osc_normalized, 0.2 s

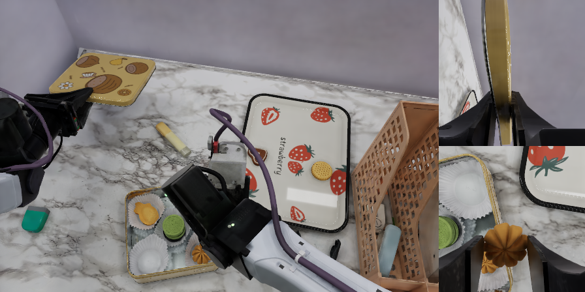R 306 42 112, 67 11 -74, 14 -99 -1, 43. L 471 358 190, 98 1 -20, 20 1 98, 12. Camera 49 -7 752, 53 10 -84, 19 -98 0

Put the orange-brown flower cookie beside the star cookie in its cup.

[-0.133, 0.098, -0.001, -0.002, -0.007, 0.095, 0.28, 0.000, 0.000, 0.000, 0.000, 0.000, 0.000, 1.00]
